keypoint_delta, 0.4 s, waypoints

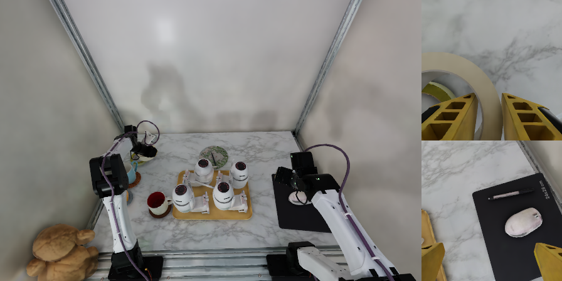R 328 644 388, 22 80 56, 92 1 -39, 89. L -355 770 654, 30 84 45, 89 -7 -45, 22. Camera 841, -2 72 69, 100 2 0

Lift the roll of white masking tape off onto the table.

R515560528602499495521500409 L571494447466500525504495504
